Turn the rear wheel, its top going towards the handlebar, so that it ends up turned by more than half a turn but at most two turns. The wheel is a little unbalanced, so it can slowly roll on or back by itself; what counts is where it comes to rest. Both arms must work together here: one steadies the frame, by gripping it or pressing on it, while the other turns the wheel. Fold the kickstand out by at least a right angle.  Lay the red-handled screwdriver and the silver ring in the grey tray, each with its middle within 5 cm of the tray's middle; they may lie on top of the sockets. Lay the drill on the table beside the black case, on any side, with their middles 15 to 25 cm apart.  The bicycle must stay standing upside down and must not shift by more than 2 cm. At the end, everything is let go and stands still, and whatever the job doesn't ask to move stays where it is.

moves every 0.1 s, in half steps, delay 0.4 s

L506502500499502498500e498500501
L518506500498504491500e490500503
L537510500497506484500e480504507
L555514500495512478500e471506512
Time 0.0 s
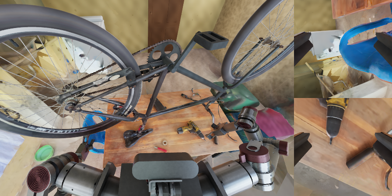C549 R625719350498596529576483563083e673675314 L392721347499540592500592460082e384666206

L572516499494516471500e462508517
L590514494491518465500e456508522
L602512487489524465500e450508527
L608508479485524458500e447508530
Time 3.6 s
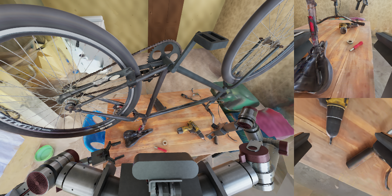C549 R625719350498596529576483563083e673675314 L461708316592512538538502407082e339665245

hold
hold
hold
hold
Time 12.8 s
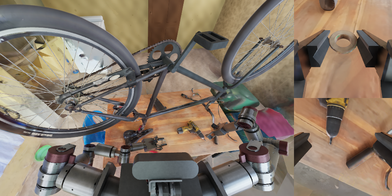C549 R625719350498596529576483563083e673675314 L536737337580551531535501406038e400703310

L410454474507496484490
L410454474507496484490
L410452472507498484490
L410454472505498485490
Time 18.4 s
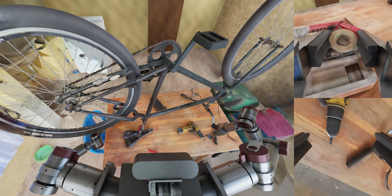C549 R625719350498596529576483563083e673675314 L439740413539539584590501457037e366702286

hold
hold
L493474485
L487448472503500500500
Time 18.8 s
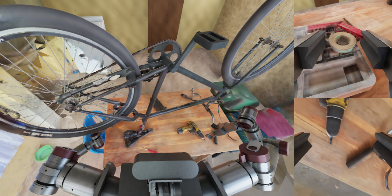C549 R625719350498596529576483563083e673675314 L440741413539539583590500457049e366702286

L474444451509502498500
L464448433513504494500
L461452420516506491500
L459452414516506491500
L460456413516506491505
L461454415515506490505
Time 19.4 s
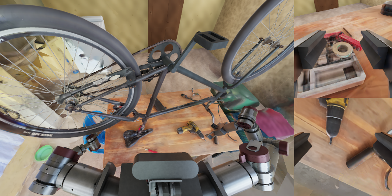C549 R625719350498596529576483563083e673675314 L436729406541533585590501456049e361700279

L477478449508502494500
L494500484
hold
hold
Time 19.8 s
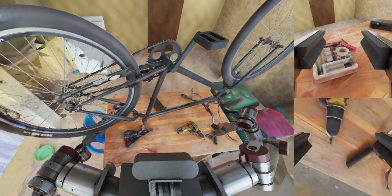C549 R625719350498596529576483563083e673675314 L428716389547518586587502451052e362699254

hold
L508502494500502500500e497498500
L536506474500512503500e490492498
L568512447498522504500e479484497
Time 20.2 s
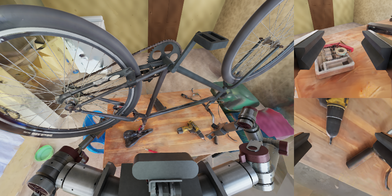C549 R625719350498596529576483563083e673675314 L426715385548515586587501451053e364697246

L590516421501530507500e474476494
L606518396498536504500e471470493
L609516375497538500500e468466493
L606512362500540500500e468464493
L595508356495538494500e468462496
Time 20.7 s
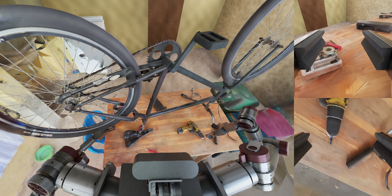C549 R625719350498596529576483563083e673675314 L439717375559517579579506439053e361694245

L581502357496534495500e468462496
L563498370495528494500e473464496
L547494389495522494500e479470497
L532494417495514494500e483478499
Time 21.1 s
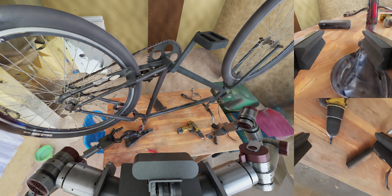C549 R625719350498596529576483563083e673675314 L460718350578517561561506421053e356689244

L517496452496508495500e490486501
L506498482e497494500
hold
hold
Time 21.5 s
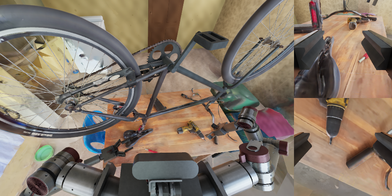C549 R625719350498596529576483563083e673675314 L474717323589514544544503410053e350682244

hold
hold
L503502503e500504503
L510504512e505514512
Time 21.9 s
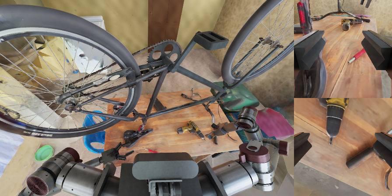C549 R625719350498596529576483563083e673675314 L474717321590513542542501409053e350681244

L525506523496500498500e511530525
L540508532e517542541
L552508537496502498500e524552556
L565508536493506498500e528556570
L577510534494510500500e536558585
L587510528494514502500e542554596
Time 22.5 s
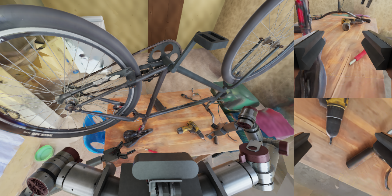C549 R625719350498596529576483563083e673675314 L478718324590514542542500409053e351685248

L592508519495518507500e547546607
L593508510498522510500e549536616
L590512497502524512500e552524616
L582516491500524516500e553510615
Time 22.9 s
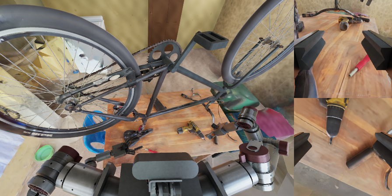C549 R625719350498596529576483563083e673675314 L492722330592516536537494407053e357696263

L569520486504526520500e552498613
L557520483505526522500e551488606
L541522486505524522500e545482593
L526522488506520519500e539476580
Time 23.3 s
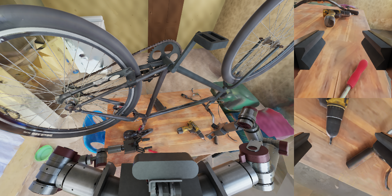C549 R625719350498596529576483563083e673675314 L511726330595525520523493403053e367702286

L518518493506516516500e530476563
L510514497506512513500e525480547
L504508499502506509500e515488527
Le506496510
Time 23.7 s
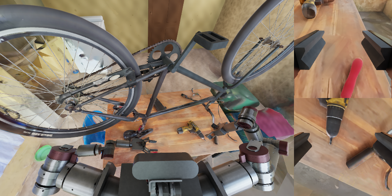C549 R625719350498596529576483563083e673675314 L521732326592540504506498400053e377700306

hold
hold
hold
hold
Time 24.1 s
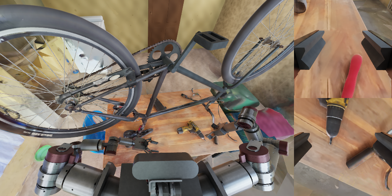C549 R625719350498596529576483563083e673675314 L523735325588548499499500400053e381697314

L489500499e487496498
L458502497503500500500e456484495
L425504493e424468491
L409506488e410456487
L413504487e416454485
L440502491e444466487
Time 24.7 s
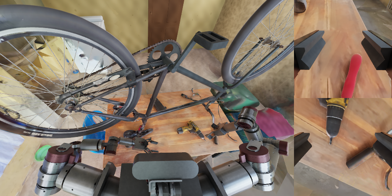C549 R625719350498596529576483563083e673675314 L521735324588548499498501400053e379696314

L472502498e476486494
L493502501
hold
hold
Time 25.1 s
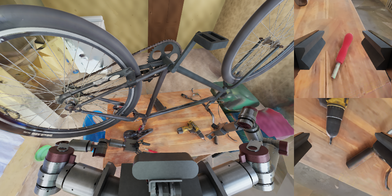C549 R625719350498596529576483563083e673675314 L506735321588548499498502400053e365689312

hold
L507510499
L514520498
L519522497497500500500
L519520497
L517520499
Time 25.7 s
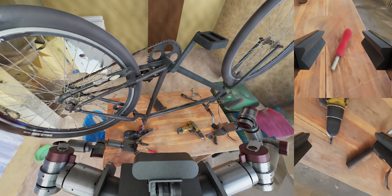C549 R625719350498596529576483563083e673675314 L504735321588548499498502400053e362688312

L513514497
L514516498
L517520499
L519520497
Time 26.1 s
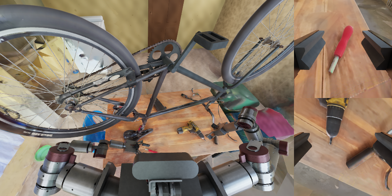C549 R625719350498596529576483563083e673675314 L507740321588548499499501400053e365690311

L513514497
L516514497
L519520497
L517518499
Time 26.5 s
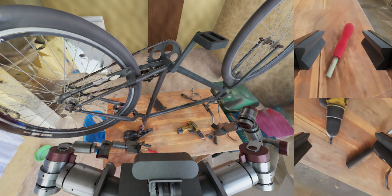C549 R625719350498596529576483563083e673675314 L510744321588548499499500400053e369693311

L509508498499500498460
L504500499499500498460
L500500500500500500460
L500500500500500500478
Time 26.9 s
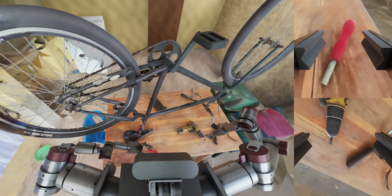C549 R625719350498596529576483563083e673675314 L513748321588548499499500400053e372695311

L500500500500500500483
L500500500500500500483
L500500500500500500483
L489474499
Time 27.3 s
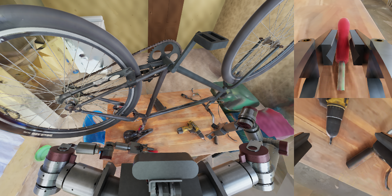C549 R625719350498596529576483563083e673675314 L514748321588548499499500400018e373695311

L477448498
L451440497502492493490
L429442497502486487490
L414450492500484487490
L409452488501482486490
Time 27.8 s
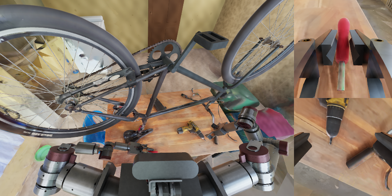C549 R625719350498596529576483563083e673675314 L513745319588548498498500400018e370695309

L406452488501482486490
L405454484500482487490
L406454485500482487490
L408452484498482486490
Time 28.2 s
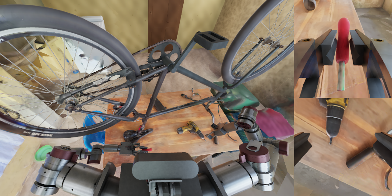C549 R625719350498596529576483563083e673675314 L499731320592538508508502400018e355690295

L408452481497482487490
L408454481497482487490
L447478487496490493490
L484502490e497484481
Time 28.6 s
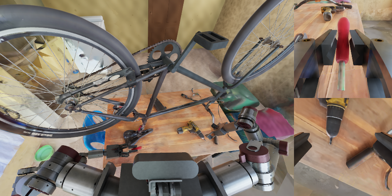C549 R625719350498596529576483563083e673675314 L479718318594527521522502402018e340677273

Le501500489
hold
hold
hold
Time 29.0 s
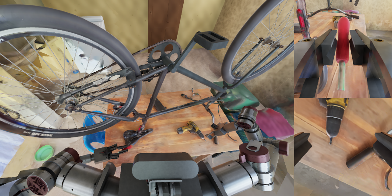C549 R625719350498596529576483563083e673675314 L465710316593520530531500405018e333662261

L499508514503498503490e505510493
L490528556506490508490e513534491
L478550616510480515490e526562494
L464558673511468519490e541590499
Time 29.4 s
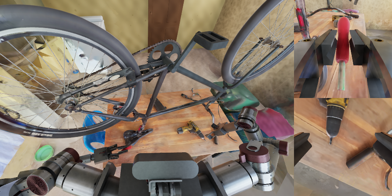C549 R625719350498596529576483563083e673675314 L465711316593520530530500405018e334662260

L443548722514456517490e559610510
L420530752510444512490e575618526
L406510759507436505490e590618541
L397490743500434494490e599608555
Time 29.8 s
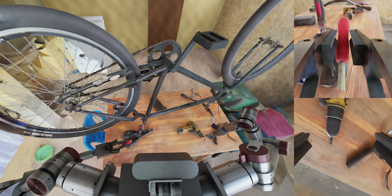C549 R625719350498596529576483563083e673675314 L461719333587527541540506409018e338671259

L403482704495438485490e599588563
L417480658496446483490e590566560
L440484612495460485490e574546550
L469490563497476490490e547524534
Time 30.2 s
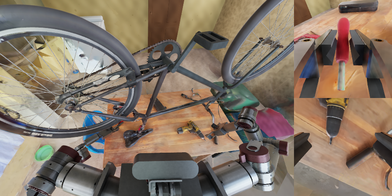C549 R625719350498596529576483563083e673675314 L442727384560532574574513434018e353693265

L491492523498490494490e519510516
L500496506
hold
hold
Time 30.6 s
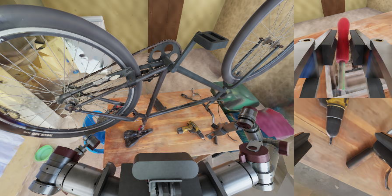C549 R625719350498596529576483563083e673675314 L426725414534531589593502464018e369706275

hold
hold
L501510507
L503520513497500503490
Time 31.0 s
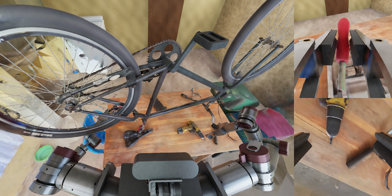C549 R625719350498596529576483563083e673675314 L425725415532531589594501466018e371707277

L506522516494502502490
L506520519
L503518519496500501490
L505516515
L505516515497500503490
L505522515
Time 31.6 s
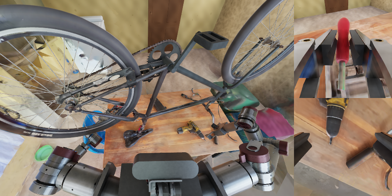C549 R625719350498596529576483563083e673675314 L426729418532533589594500466018e372707280

L506520516496500501490
L506518513
L505514512
L504518507
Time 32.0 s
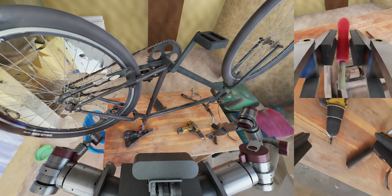C549 R625719350498596529576483563083e673675314 L426733421532536588594501466018e373707284

L503510503500500500514
L501502502500500500510
L500500503500500500508
hold
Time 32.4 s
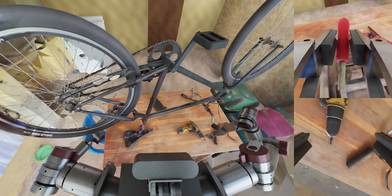C549 R625719350498596529576483563083e673675314 L428738424532538587594500465018e374707287

hold
hold
L494476484
L490450469503500500500
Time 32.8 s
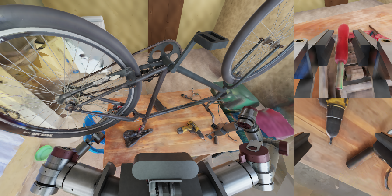C549 R625719350498596529576483563083e673675314 L428738424532538587594500466026e375707287

L479444447510502497500
L472446430515504493500
L468452417516506494527
L467452412516506494527
L466454414518506493529
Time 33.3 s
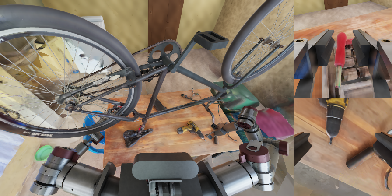C549 R625719350498596529576483563083e673675314 L427730420533535588594500465026e372706283

L466452414518506493516
L481478447509502495509
L494502484
hold
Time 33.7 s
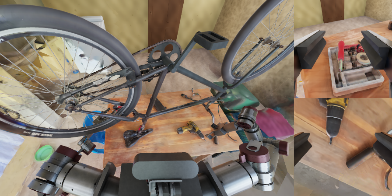C549 R625719350498596529576483563083e673675314 L421717404538521590592501461054e366703264

hold
hold
R506500498500504500500e505496496
R528500492496516501500e517488483
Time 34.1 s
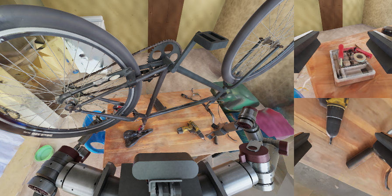C549 R625719350498596529576483563083e673675314 L417713395540515590591501460065e365700252

R555498485493530501500e535474467
R580494474492544499500e548456451
R601486467489554496500e557438441
R614476461490564495500e558420432
R621460460494570492500e554402425
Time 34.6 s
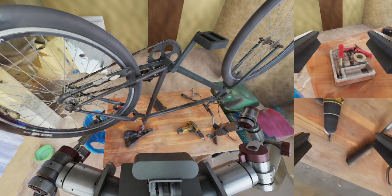C549 R629719349500596527581484557083e676673311 L417713395540515590591501460065e365700252

R622446459497572490500e546384427
R618428465502574487500e531368429
R607412472507572484500e513358439
R594406475509568479500e495354454
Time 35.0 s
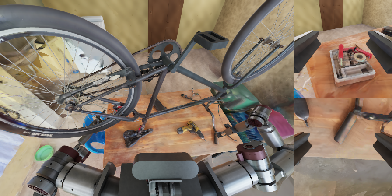C549 R649715342511598519597486517083e686659299 L417713395540515590591501460065e365700252

R575402486512560480500e478356468
R556400497514552480500e466364479
R536406506514544480500e457378492
R522418510514536483500e453396501
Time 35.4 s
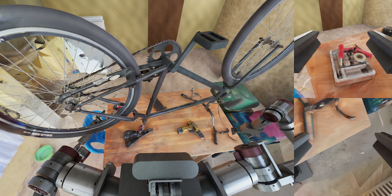C549 R672700336527596511590479462083e692632286 L417713395540515590591501460065e365700252

R510434515514528485500e456418504
R503452513511518488500e463440506
R501472507506508492500e477466504
R500488503e491488502
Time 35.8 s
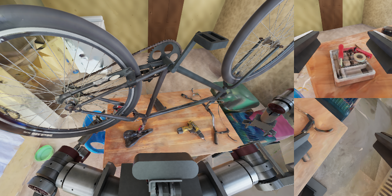C549 R682680336543590508566475429083e685607282 L417713395540515590591501460065e365700252

hold
hold
hold
hold
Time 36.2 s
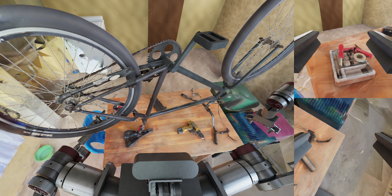C549 R682671338550586509556477420083e679595282 L417713395540515590591501460065e365700252

R501498502500502500500e495494504
R499492508503506497500e487484509
R494486518506510495500e475470516
R488480529509514492500e461456525
R481478537512516490500e447448537
R472480547514516488500e432444547
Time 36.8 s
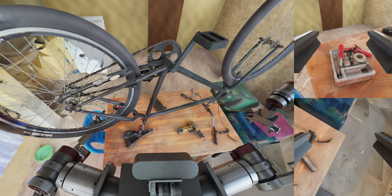C549 R682671339550586509554477419083e678594283 L417713395540515590591501460065e365700252

R459486556515516487500e417444560
R442498565517514486500e405450573
R426516571517510489500e393460584
R411536571515508493500e384476589
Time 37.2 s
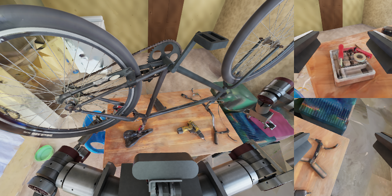C549 R679667346556582511543482412083e669586289 L417713395540515590591501460065e365700252

R394560564515506495500e376494595
R379586553510502499500e370514598
R371608537505500503500e370532595
R367628514502502506500e372550588
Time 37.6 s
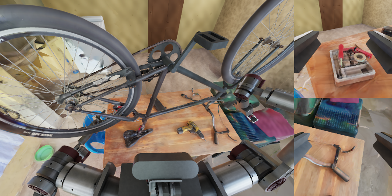C549 R662669362563576516531495405083e646577307 L417713395540515590591501460065e365700252

R366640488499502508500e376564577
R369644464496502511500e386574563
R378642444492502512500e398578550
R392630429489502512500e412576538
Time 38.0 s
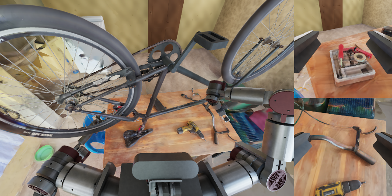C549 R639687370562576520528503404083e624580323 L417713395540515590591501460065e365700252

R407614424491504511500e426570527
R428592428492504509500e442560518
R448566442492504506500e458544509
R472538464495502504500e475526505
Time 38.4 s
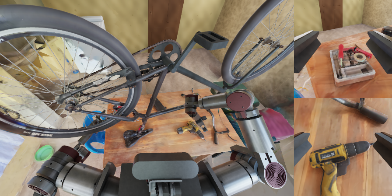C549 R609719361554583516523504403083e600595336 L417713395540515590591501460065e365700252

R490516485e491510502
R497504497
hold
hold
